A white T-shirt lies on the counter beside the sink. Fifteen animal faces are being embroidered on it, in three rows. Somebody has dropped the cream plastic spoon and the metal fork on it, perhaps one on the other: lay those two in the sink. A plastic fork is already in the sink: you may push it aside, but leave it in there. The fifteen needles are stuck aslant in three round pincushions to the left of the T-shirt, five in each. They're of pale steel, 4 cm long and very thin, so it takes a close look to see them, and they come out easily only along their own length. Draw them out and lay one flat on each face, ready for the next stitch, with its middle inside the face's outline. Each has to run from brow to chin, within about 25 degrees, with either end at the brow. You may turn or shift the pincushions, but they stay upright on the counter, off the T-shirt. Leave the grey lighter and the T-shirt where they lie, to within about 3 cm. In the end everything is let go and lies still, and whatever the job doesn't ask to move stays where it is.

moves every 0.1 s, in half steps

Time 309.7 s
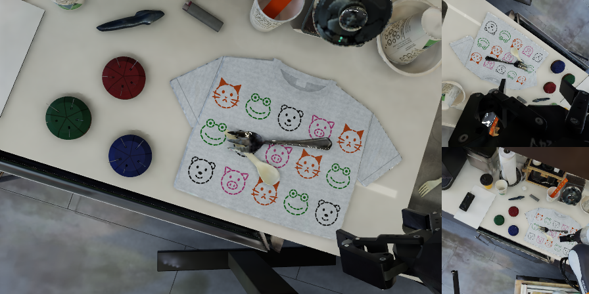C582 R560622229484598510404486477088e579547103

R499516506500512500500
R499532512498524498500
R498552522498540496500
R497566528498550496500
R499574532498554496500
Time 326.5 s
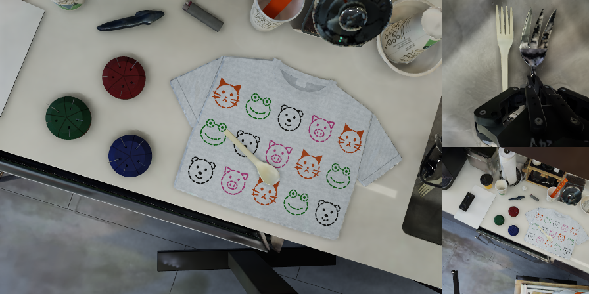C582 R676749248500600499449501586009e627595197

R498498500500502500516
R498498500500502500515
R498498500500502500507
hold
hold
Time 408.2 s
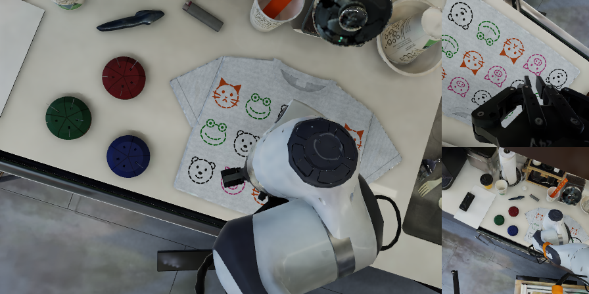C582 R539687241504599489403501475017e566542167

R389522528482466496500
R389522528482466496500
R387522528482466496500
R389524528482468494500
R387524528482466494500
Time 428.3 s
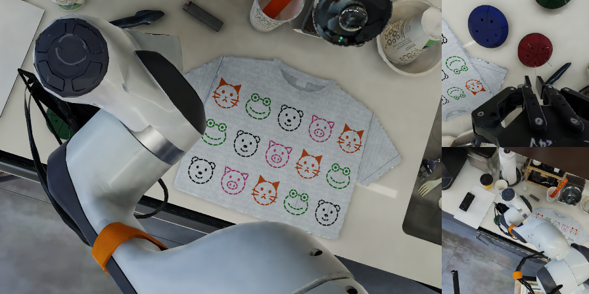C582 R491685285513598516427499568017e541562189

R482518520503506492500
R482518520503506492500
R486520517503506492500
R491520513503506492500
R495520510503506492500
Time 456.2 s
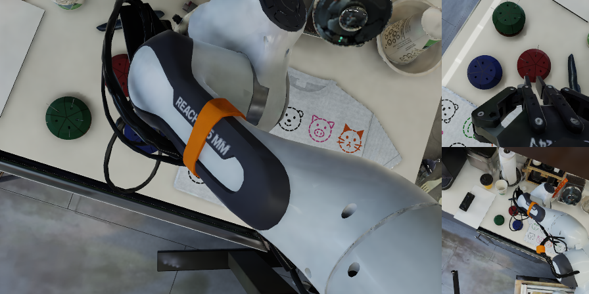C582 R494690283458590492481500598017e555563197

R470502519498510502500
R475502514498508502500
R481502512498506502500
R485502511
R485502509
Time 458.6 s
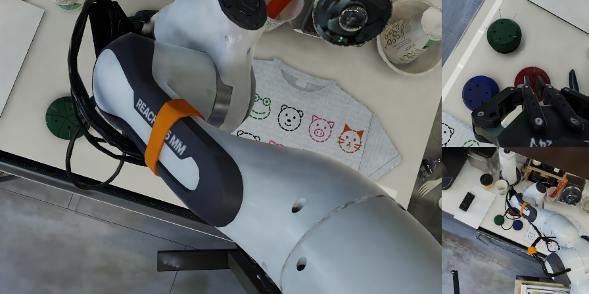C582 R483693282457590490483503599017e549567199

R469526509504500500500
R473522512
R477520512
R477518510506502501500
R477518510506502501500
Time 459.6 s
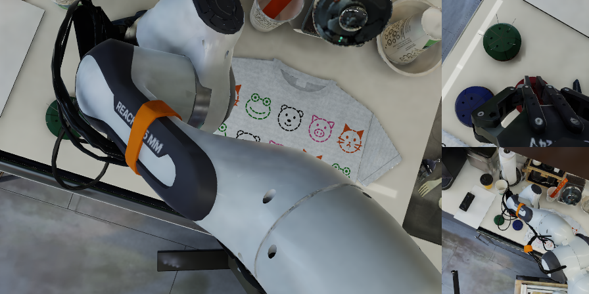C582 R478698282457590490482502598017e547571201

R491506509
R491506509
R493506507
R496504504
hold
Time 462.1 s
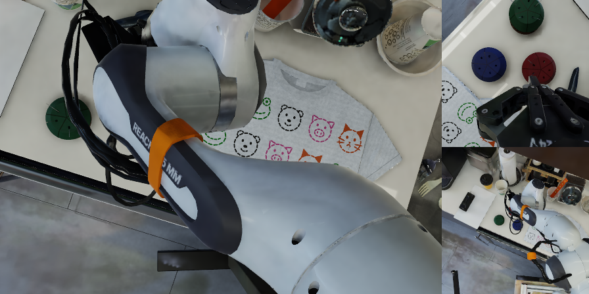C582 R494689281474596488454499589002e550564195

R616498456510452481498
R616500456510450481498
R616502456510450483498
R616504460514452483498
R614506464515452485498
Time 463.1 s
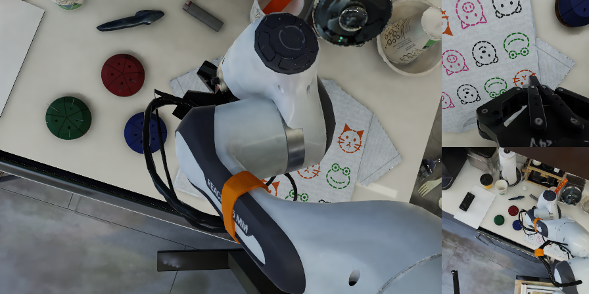C582 R531696274498600496416500554002e557556189

R598508465517454491498
R577504467513464493498
R559508471510470495498
R544512476508476497498
R536514477508480497498
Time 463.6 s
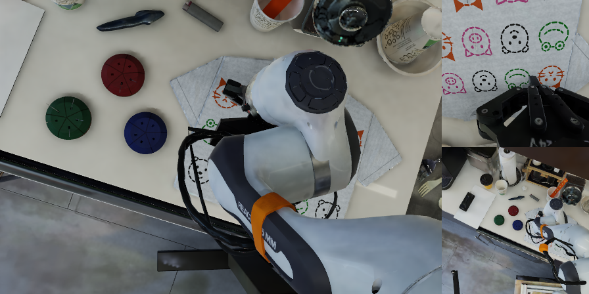C582 R542700271501600503408500540002e560554188

R534514481506482497498
R531514485504484496498
R527512486504486496498
R523514490504488498498
R519516492502488498498
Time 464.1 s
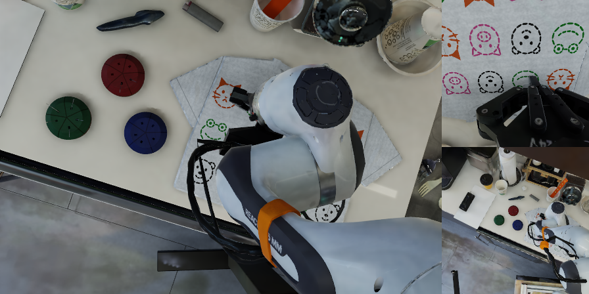C582 R545703270502600505407500536002e560555189

R517518491502490498498
R515518493502490498498
R513514493502490498498
R513508493502490498498
R510504495502492498498
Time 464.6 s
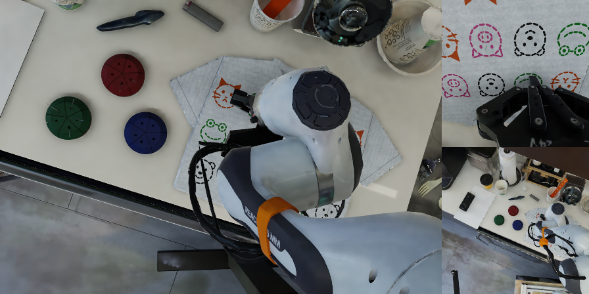C582 R546706269502600505407500536002e560556190

R510500495502492498498
R510500495502492498498
R510500495502492498498
R511500493502492498498
R509500495
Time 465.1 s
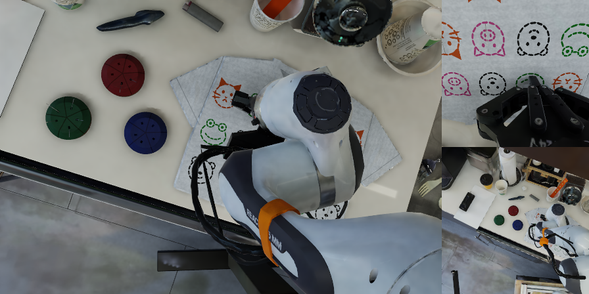C582 R547706269503600506406500533002e560556190

R505498494
R502496498
R500494498
R500494500
R500494500
R500494498
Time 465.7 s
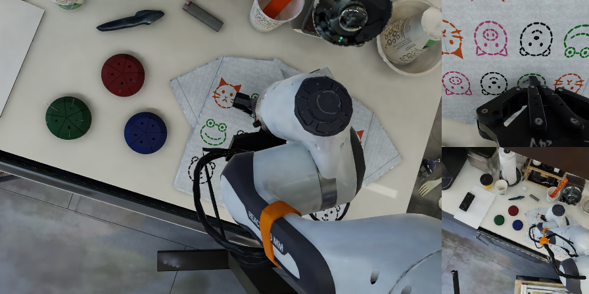C582 R547706269503600507405500532002e560556190

R500496498
hold
hold
hold
hold
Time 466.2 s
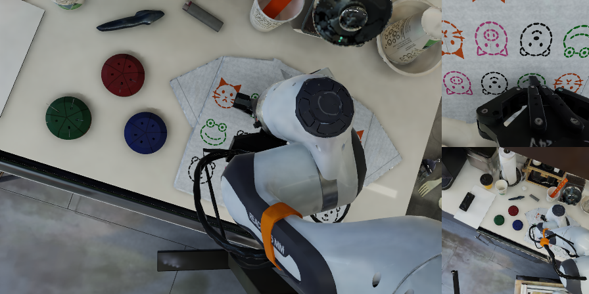C582 R547705269503600507405500532002e561555190

R500502500498502500515
R500502500498502500515
R500502500498502500513
hold
R494480501
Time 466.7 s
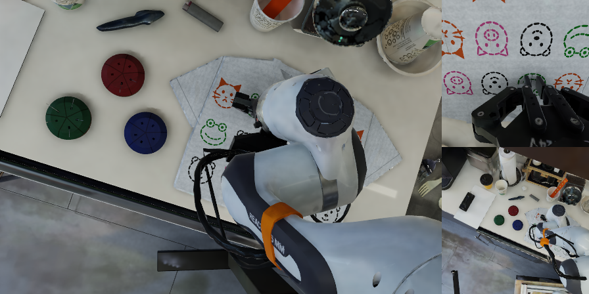C582 R548705269503600507405500532017e561555189

R488460503498500500500
R463436511496498502500
R438420519494496503500
R415424525492492503500
R405434528490492503500
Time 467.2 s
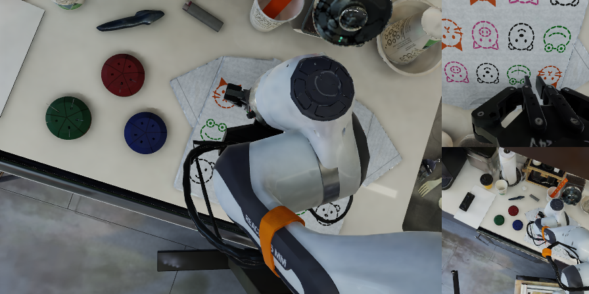C582 R541694271502600504404501529017e561552185

R403448527490492505500
R399468529488494505500
R397482531486492505500
R394494535486492505500
R392506538484490505500
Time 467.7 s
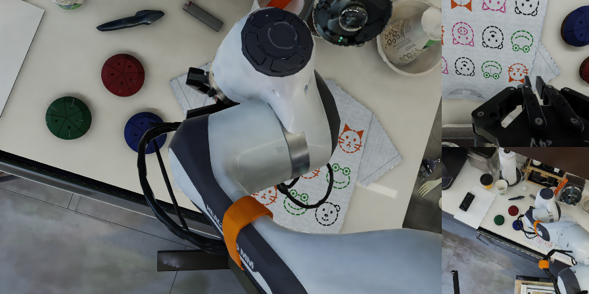C582 R525686275501600497402501522017e558553185

R390516542483490507500
R390520544481488506500
R388522544481488506500
R386522544481486506500
R384520544481486506500
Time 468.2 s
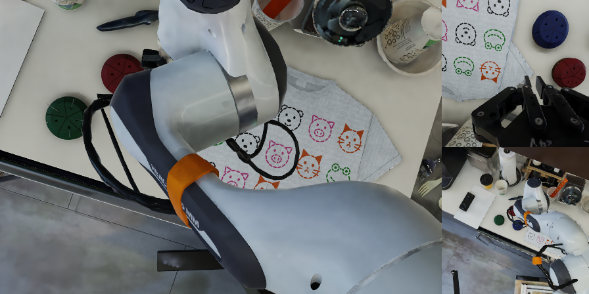C582 R508685280500599488401502515017e552561193

R410520536488490505500
R417520535488492505500
R425520529488492505500
R425518527488492505500
R429516526490492505500
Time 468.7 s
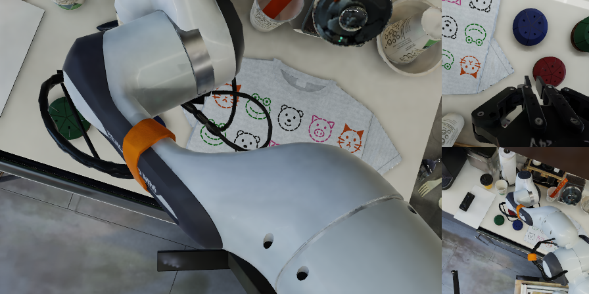C582 R498686284501598483400502510017e548569199

R434518522490494505500
R442518519491494505500
R450518516491496505500
R455516512493496505500
R457516510493496505500
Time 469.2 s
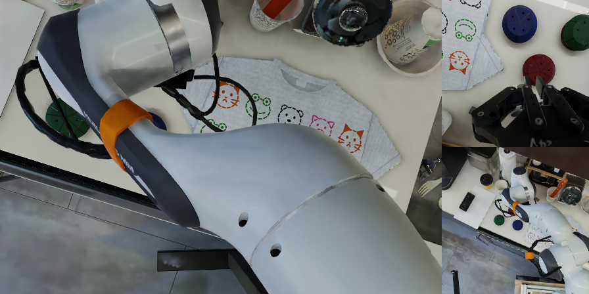C582 R491686287501598479400502507017e544575203

R457514508493496505500
R457514508491496505500
R461514507493496505500
R465516505494498503500
R472516503496498504500
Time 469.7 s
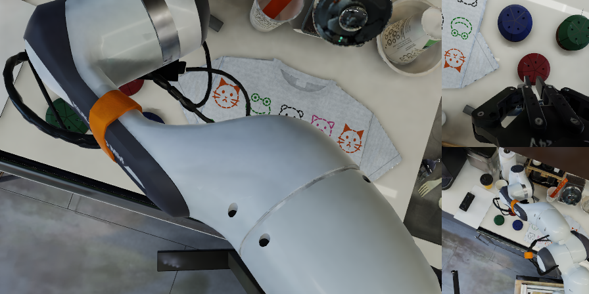C582 R488686288501597477400502505017e543579205

R474516502
R476514500
R478514500
R480512500
R488510501
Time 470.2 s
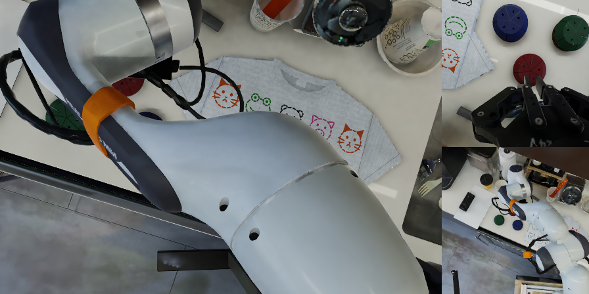C582 R485688288500597476400501504017e542581205

R494506501
hold
hold
R504496500
R504496498
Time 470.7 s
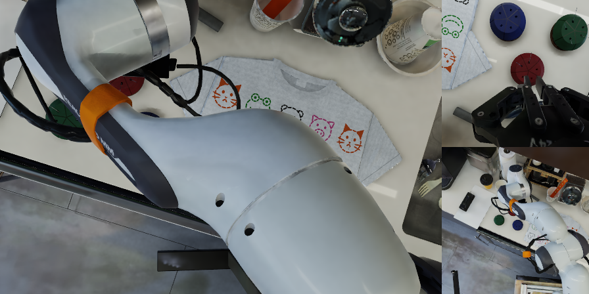C582 R485688288499597476400500504017e541582206

R504498498
R504498498
R502498498
R502498498
R502498496
hold
R500508478500502500500
R498518460500504500500
R497518462
R497524464
R497526468504506500500
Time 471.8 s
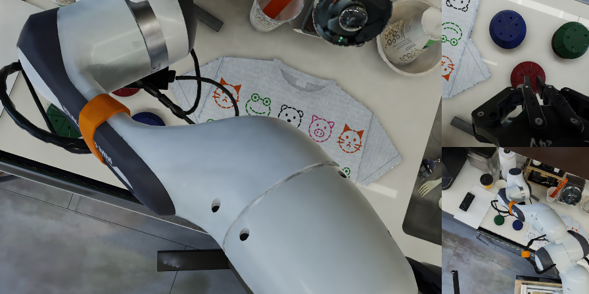C582 R484692283500597474400501504017e541581205

R497528470504506500500
R499526472504508500500
R498522476506508501500
R498516480506508501500
R496512482506508501500
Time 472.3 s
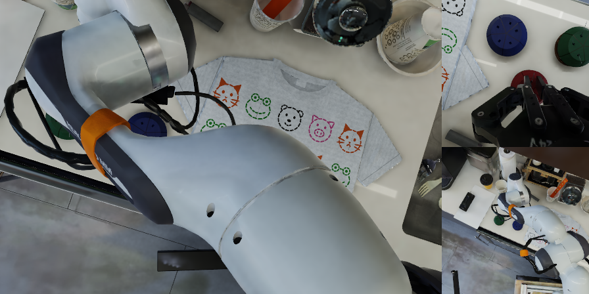C582 R484697279499596474400500505017e541579204

R495510484506508501500
R495512484504506498500
R495510486504506498500
R495508490504506500500
R495504493506506501500
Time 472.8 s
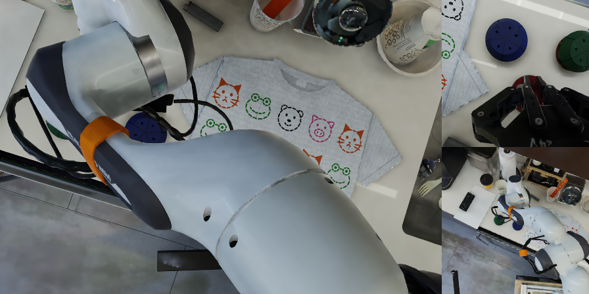C582 R484699277499596473400501505017e541579204

R496502498506506501500
R496500498506506501500
R496498498506506501500
R496498498506506501500
R496498496504506500500
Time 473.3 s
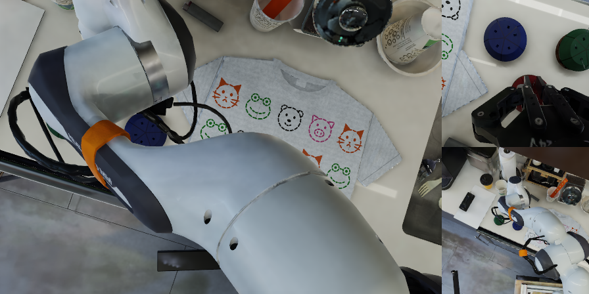C582 R484699277498597475400500507017e541578203

R496498496
hold
hold
hold
hold
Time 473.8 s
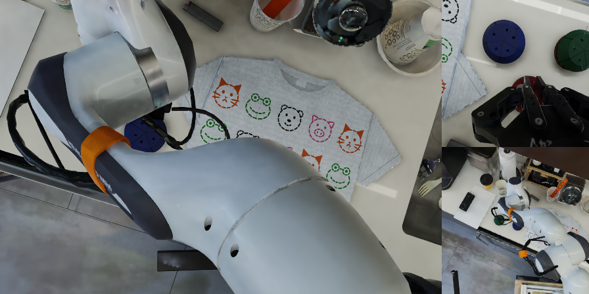C582 R484699276498597476400500509017e541577202

R500502502500498500483
R500502502500498500483
R500502502500498500486
hold
R503494494
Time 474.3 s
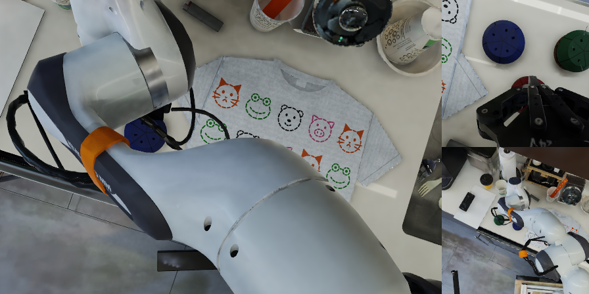C582 R483699276498597476400500508002e541576202

R503488484
R502480474
R503474466
R509458463
R515446463502502498498
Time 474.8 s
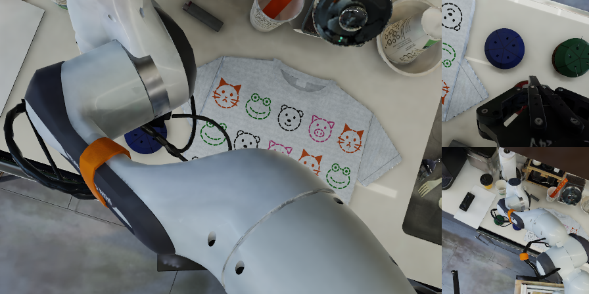C582 R484695273498597476400500508002e542572200

R545448474508508497498
R572456486514512497498
R591466492518514498498
R605484495518514496498
R609498496520514496498
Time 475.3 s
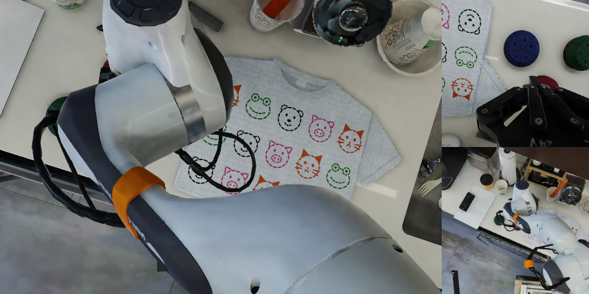C582 R495689273497599485401499514002e547562193

R609508496521514494498
R607516496521516494498
R605518495521516494498
R601518497521514494498
R600520499521514492498
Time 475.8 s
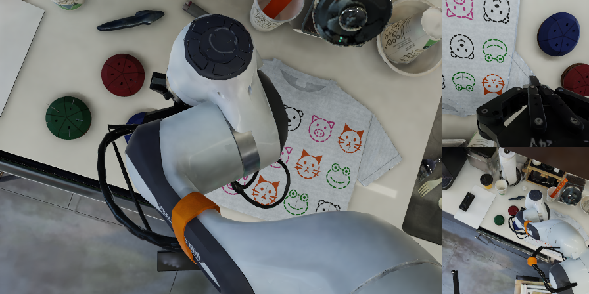C582 R514694273499600498403499524002e552557189

R594520500519514492498
R584520502517512493498
R566514502512510495498
R548518500510506497498
R536520501506504497498
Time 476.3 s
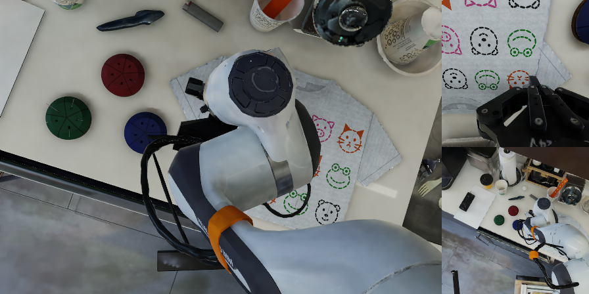C582 R526698274502600507405500530002e554556188

R528522503506502497498
R524522506504502496498
R519522510
R517522512
R513520511
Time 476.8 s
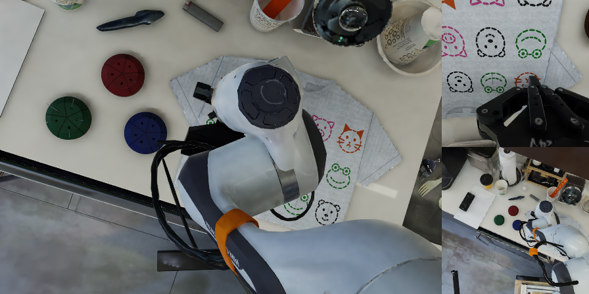C582 R530702273502600509405500532002e554556189

R513522511
R511524513
R511524513
R511518513
R509514513
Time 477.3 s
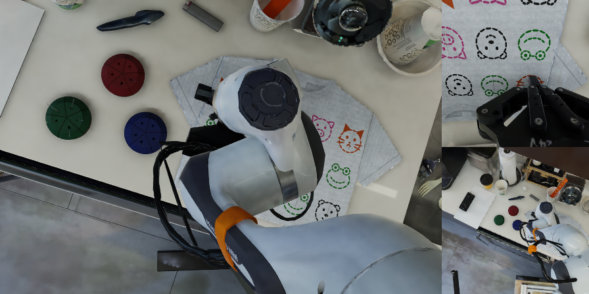C582 R531704272503600509405500532002e554557190

R509510515
R507508515
R507506515
R507506515
R505506512
R503506512
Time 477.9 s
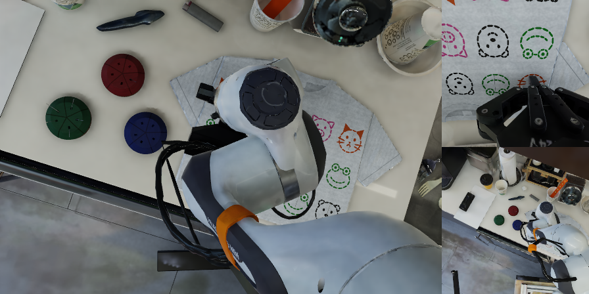C582 R532705273503600509405500532002e554558190

R501504510
R499502506
hold
hold
hold
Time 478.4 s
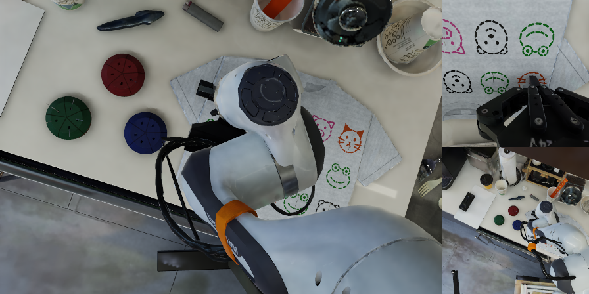C582 R532705274504599509405500532002e553559191

hold
R500500498500502500515
R500500498500502500515
R500500498500500500513
hold
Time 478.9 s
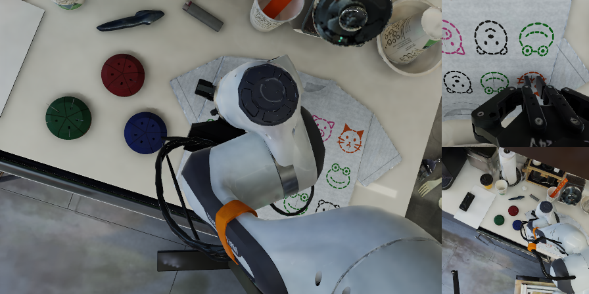C582 R532705274504599509405500532017e553558191

R494478499
R490458501500494500500
R463434507496482502500
R441418507490470501500
R423416509484460503500
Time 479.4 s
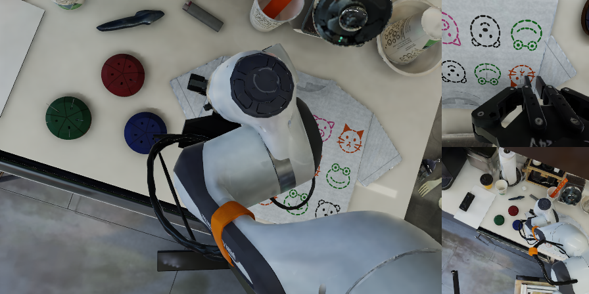C582 R527699277503600509403500525017e554557189

R417424511482454502500
R419442513480448502500
R421458513478446504500
R423474513476444502500
R422488517476444502500
